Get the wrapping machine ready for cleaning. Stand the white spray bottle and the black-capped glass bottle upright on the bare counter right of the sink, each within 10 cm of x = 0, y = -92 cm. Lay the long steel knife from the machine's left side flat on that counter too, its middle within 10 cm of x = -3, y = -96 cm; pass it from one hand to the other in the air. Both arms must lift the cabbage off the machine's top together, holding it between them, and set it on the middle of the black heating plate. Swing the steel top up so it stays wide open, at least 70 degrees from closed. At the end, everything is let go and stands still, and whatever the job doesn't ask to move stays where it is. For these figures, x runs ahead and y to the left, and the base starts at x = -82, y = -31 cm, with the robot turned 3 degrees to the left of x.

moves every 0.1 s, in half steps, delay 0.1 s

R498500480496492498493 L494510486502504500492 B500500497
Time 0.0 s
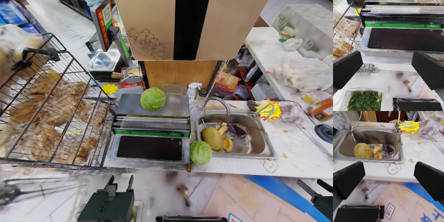C559 R657653244500568573600499500080e662605105 L450649250499567575600501500080e445605109 E500547

R489496460492484498493 L490516474506508500492
R489498430484474496484 L477536448506514500479
R487500408480466496485 L471548430508520498480
R489500400478464494481 L465554422510520500475
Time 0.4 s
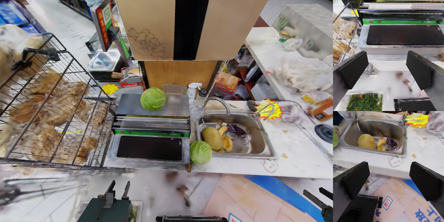C559 R655653233491575565599499514063e671603101 L447654243506563577600499492059e437603102 E500547

R489500398478464494485 L465556425510520500480
R491498424484472496488 L475544440506516500484
R495500446488480496491 L481530456504512502489
R496498474496490498500 L494512480502506500496
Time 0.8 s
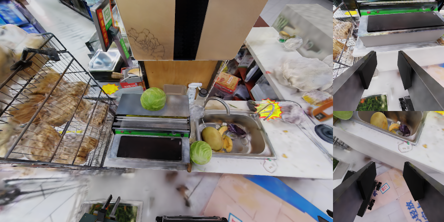C559 R654654215481584550593499536042e686597095 L439664230516558580598500480032e420596090 E500547

R496498494 L500506492
R494498500 L504498502
R494498500 L506496502
R496498500 L506496502
R496498502 L504498500
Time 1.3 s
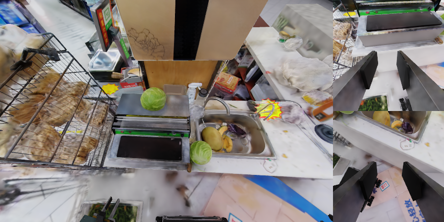C559 R654654213481585548592499539040e688596094 L439665228517558580598500479030e418595089 E500547

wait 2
B505500502
B510500504
B515500506
B518501506
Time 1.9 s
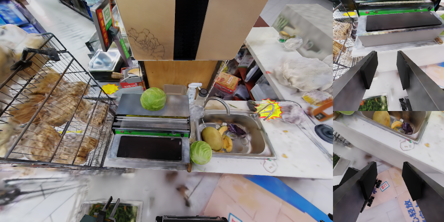C559 R654654214480585549592499539040e688596095 L439665229518558580598500479030e418595090 E500547

B519501506
B519501507
B519501507
B519501507
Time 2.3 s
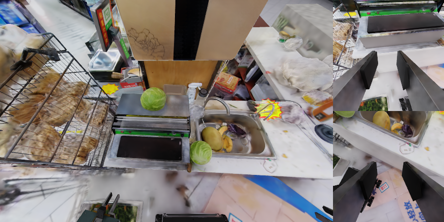C559 R652654220480585548592499540040e688596101 L438665233517558580598500480030e418595093 E500547

B519501508
B519502508
B518502507
B518502507
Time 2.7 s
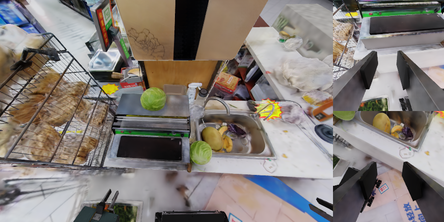C559 R651654226479585548591499541040e688596108 L436665236515558580598500481030e418595096 E500547

B518502507
B519502507
B519502507
B519502508
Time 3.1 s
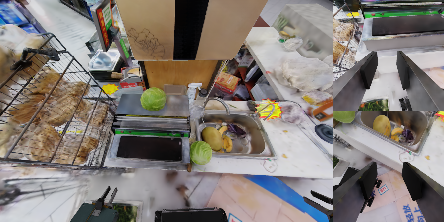C559 R649654232478585548591499542040e688596115 L434665239514558580598500483030e418595099 E500547

B519502508
B519502507
B519502507
B519502507
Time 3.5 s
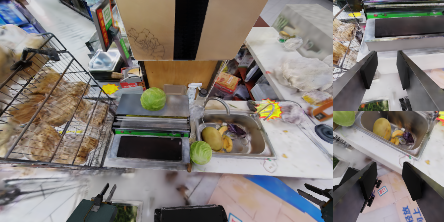C559 R646654238478585548590499544040e688596122 L431665242513558581599500484030e418595102 E500547

B519502507
B518502508
B518502508
B518502507
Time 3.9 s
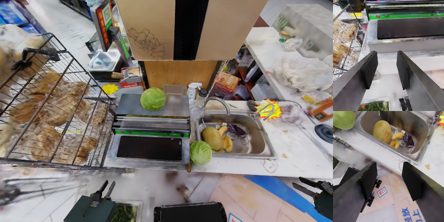C559 R644654245477585547589499545040e687596129 L429665245512558581599500486030e418595105 E500547

B519502507
B519502507
B519502507
B519502508
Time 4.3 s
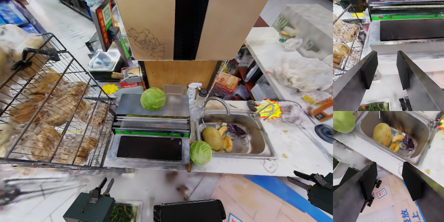C559 R642654251476585547589499546040e687596135 L427665248511558581599500487030e417595108 E500547

B519502508
B519502507
B519502507
B519502507
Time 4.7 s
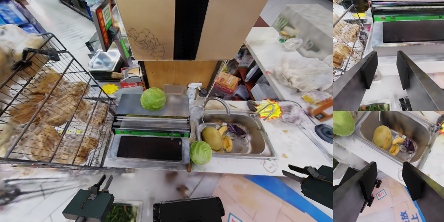C559 R640654257476585547588499547040e686596142 L425665252510558581599500488030e417595111 E500547

B519502507
B519502508
B518502508
B518501507
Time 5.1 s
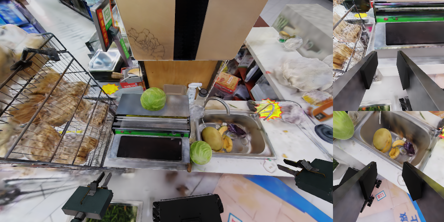C559 R637654263475585546587499549040e685596149 L422665255509558581599500490030e417595114 E500547

B518501507
B519502507
B519502507
B519502507
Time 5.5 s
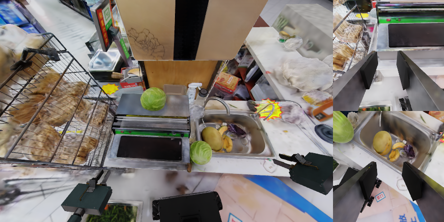C559 R635654269474585546587499550040e684596156 L420665257507558581600500491030e417595117 E500547

B519502507
B519502508
B519502508
B519502508
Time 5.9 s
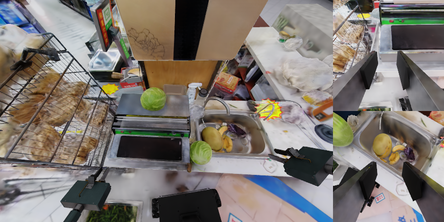C559 R632654275474585545586499551040e683596162 L418665260506558582600500493030e416595120 E500547

B519502507
B519502507
B519502507
B519502507
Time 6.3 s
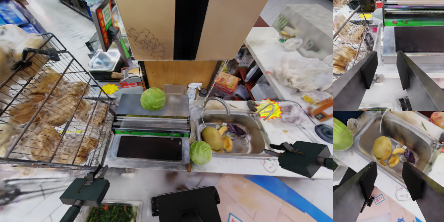C559 R630654281473585545585499552040e682596169 L415665263505558582600500494030e416595123 E500547

B519502507
B519502507
B519502508
B519502508
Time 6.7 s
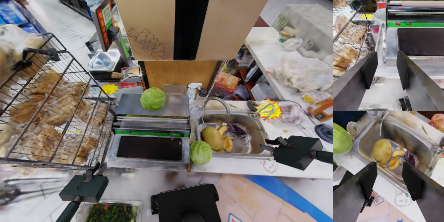C559 R627654287472585545584499554040e681596176 L413665266504558582600500495030e415595126 E500547

B519502507
B519502508
B519502507
B519502507
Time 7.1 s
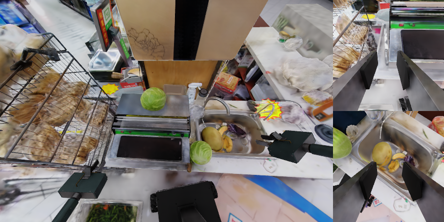C559 R624654293472585544584499555040e680596183 L410665269503558582600500497030e415595128 E500547

B518501507
B518501507
B518502508
B519502508
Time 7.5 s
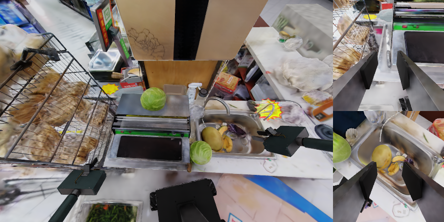C559 R621654299471585544583499556040e679596189 L408665272502558582600500498030e414595131 E500547

B519502507
B519502507
B519502507
B519502507
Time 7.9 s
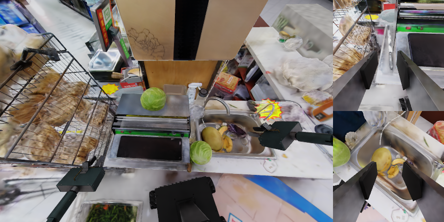C559 R618654304471585543582499557040e677596196 L405665275500558582600500500030e414595134 E500547

B519502507
B519502508
B519502508
B514501506
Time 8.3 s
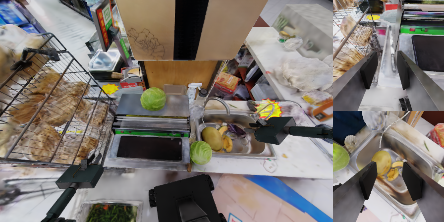C559 R615654310470585543581499558040e676596202 L402665277499558582600500501030e413595137 E500547

B509501503
hold
hold
hold
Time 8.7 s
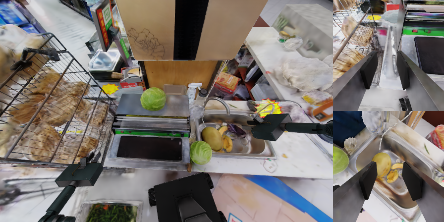C559 R613654313470585543581499559040e675596206 L401665279499558582600500502030e413595139 E500547

hold
L505510507506500501500
L511520513510502500500
L520544519515504499500
L523554528522504501500
L521564523516502500500
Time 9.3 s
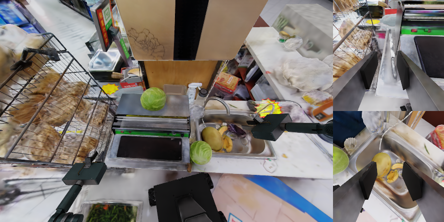C559 R613654313470585543581499559040e675596206 L404671282500549587600500500030e416597142 E500547

L515566518510502500500
L508566512506502501500
L505570507
L501552504
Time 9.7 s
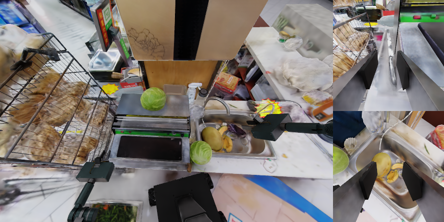C559 R613654313470585543581499559040e675596206 L406684285501542591600501499030e420601152 E500547

L503538505
L502518502
L500506500
hold
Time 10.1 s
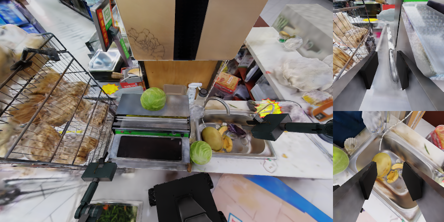C559 R613654313469585543581499559040e675596206 L406691285501543590600501499029e420602158 E500547

hold
L501514506500504498500
L501530513500510498500
L501530513500510500500
L498522510500506502500
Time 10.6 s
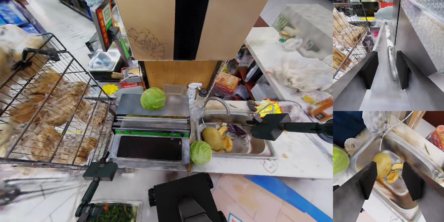C559 R613654314469585543580499559040e675596207 L406695286505542590600500495029e417602163 E500547

L499518506
L500516502
L500508500
hold
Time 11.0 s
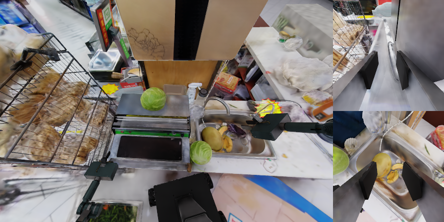C559 R613654314469585543580499559040e675596207 L406699287506543590600501493029e416601168 E500547

hold
hold
L500504500
L500506498
L499504485
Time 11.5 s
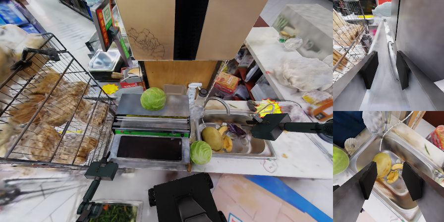C559 R613654314469585543580499559040e675596207 L406699287506543590600501493029e416601168 E500547

L498502473
L498504465
L498502463
L498502463
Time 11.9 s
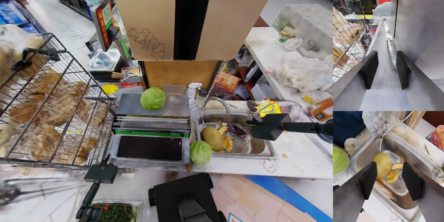C559 R613654314469585543580499559040e675596207 L406699282506542590600500493029e417601164 E500547

L498502463
L496502462
L498500465
L501490478
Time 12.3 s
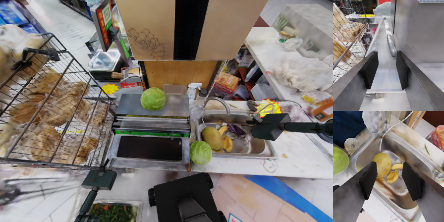C559 R613654314469585543580499559040e675596207 L406700275506542590600500493028e416601158 E500547

L502480490
L512484494500488500500
L524492493500476500500
L520498494500484498500
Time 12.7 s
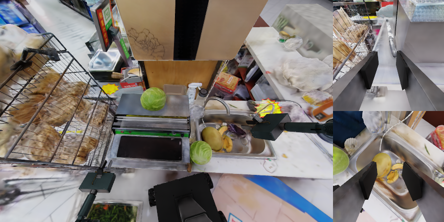C559 R613654314469585543580499559040e674596207 L407696272501542591600501499028e420601151 E500547

L507500497
hold
hold
hold
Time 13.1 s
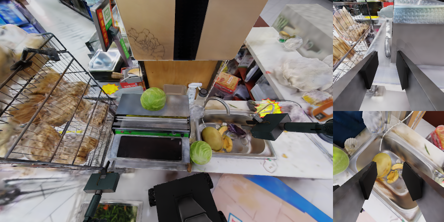C559 R613654314469585543580499559040e674596207 L410696272498542591600500502028e426602149 E500547

L491500502500504500500
L483500504500510500500
L477498519500514500500
L476498533500516500500
L486498552500510500500
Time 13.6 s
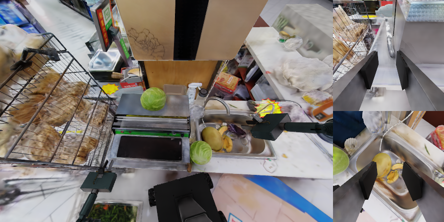C559 R613654314469585543580499559040e674596207 L406696274504543590600500495028e418601153 E500547

L498500563
L506504553
L510510539
L507514522
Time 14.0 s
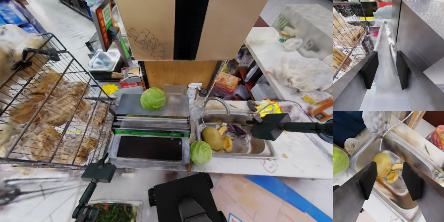C559 R613654314469585543580499559040e674596207 L405697285507542590600500493028e414601164 E500547

L508514512
L503514507
L502514502
L500508502
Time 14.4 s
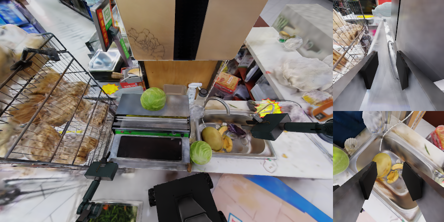C559 R612654314469585543580499559040e674596207 L406699287507542591600500493028e416601169 E500547

hold
hold
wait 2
L500506498
L499510496
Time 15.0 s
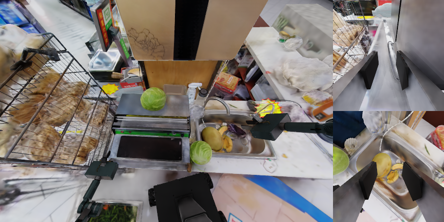C559 R612654314469585543580499559040e674596207 L406699288507541591600500493028e416601171 E500547

L498508489
L500504482
L499504477
L499504475
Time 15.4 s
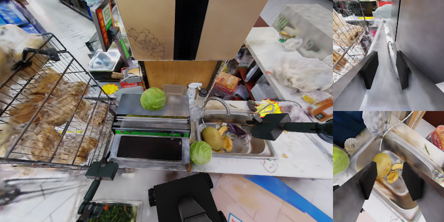C559 R612654314469585543580499559040e674596207 L406699287507540591600499493028e417601171 E500547

L500504484
L500504492
L499504496
L498504498
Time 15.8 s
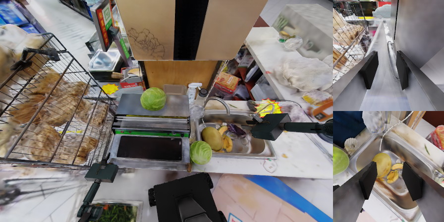C559 R613654314469585543580499559040e674596207 L406699285507540591600499493028e417602168 E500547

hold
hold
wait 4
L501502496
hold
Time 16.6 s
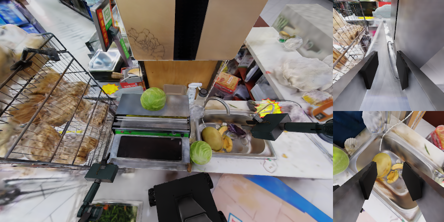C559 R613654314469585543581499559040e674596207 L406700285507540591600499493028e416601169 E500547

L498504498
L498504498
hold
hold
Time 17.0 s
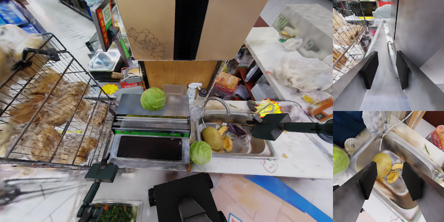C559 R613654314469585543581499559040e674596207 L406700284507540591600499493028e416601168 E500547

L499502485
L498502473
L497504467
L498504465
L498504465
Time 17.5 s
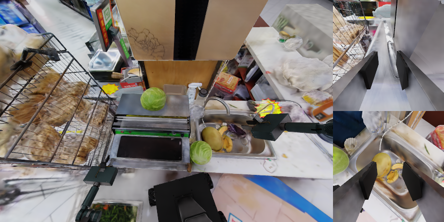C559 R613654313469585543581499559040e675596206 L406699280507540591600499493028e416601164 E500547

L498504465
L496498470
L497492477
L501482488500498502500
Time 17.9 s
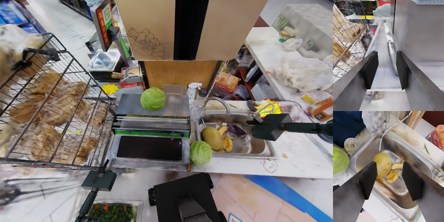C559 R613654313470585543581499559040e675596206 L406699274507541591600499492028e416601158 E500547

L503476497500496500500
L513482505500486498500
L523494509500476500500
L519498506500484498500
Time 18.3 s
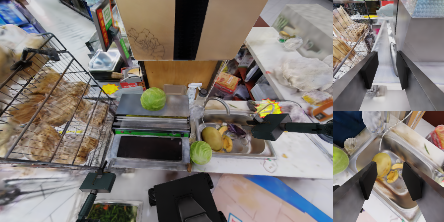C559 R613654313470585543581499559040e675596206 L407697273500543590600501499028e420601152 E500547

L508500502
hold
hold
hold
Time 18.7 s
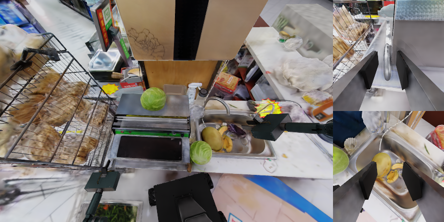C559 R613654313470585543581499559040e675596206 L410697274497542591600500503028e427603151 E500547

L500506502
L500514502
L500516502
L500514502
L500516502
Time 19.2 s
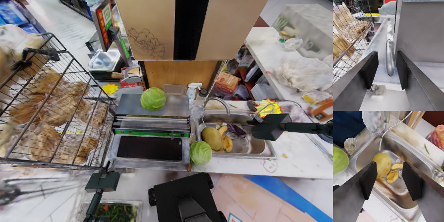C559 R613654313470585543581499559040e675596206 L408700273497543590600500503028e427603154 E500547

L500518502
L500510502502500500472
L502502502502500500472
L500500502500500500486
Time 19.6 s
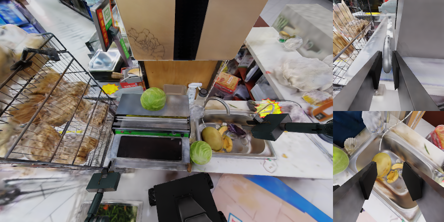C559 R613654313470585543581499559040e675596206 L408703273497543590600500504015e426603156 E500547

L500500500500500500487
L500500500500500500487
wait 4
L495482497
L489464493504500501490
L488438491510500500490
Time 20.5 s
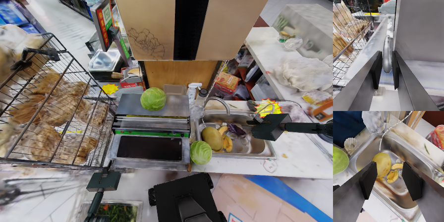C559 R613654313470585543581499559040e675596206 L409700273497542591600500503015e427603154 E500547

L486422491510500500490
R500500500498500500500 L487406493512500501490
R500498500496502499500 L487398493514500501490
R498496500490508498500 L493400503516500500490
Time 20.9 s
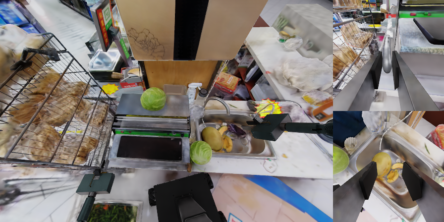C559 R613654313470586542581500559040e674597207 L406682272497534594600500503015e426600143 E500547

R498494500482514496500 L498402510516498500490
R495488503475520494500 L519412533522496501490
R495484505469524491500 L538422551526494502490
R492482507467528491500 L569442542520500500490
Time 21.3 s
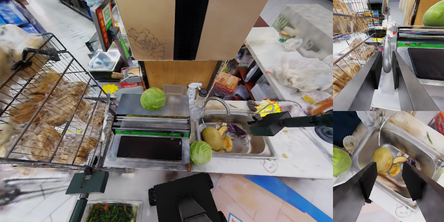C559 R613652312478592531587504549040e668599215 L407663276495520598600500505015e429599136 E500547

R490480506467528493500 L589456524516508500490
R490480506465528492500e451496590 L606472503511514498490
R493480505463530490500e451490590 L614480493507516497490
R491478504465530490500 L615482489504518499490
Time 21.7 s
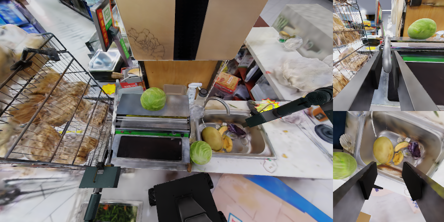C559 R612650312489599509596508526040e658599232 L427654281501509600600500499015e436600137 E500547

R485478503467528491500 L615480489504520499490
R480480498471530493500 L615480489507518497490
R473478492475534494500 L615480489506518499490
R465478484479536495500 L617482489504520499490
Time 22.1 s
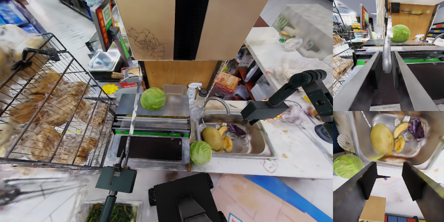C559 R609646311495599487600506502040e646597245 L451650279515505599599499485015e439600135 E500547

R457478480480536496500 L615484491504520499490
R448478474485538495500 L614486493502522500490
R441476470491540496500 L616488493502524502490
R431478462495542497500 L616490495500524502490
